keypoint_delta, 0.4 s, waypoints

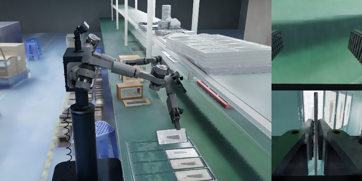R 238 726 1374, 13 64 -76, 8 -77 -63, 4. L 369 703 1894, 59 69 -42, -20 -38 -90, 79. Camera 829, 0 34 94, 100 0 0

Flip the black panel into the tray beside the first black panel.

R536530528494483485493489492 L497511605506516514505496531
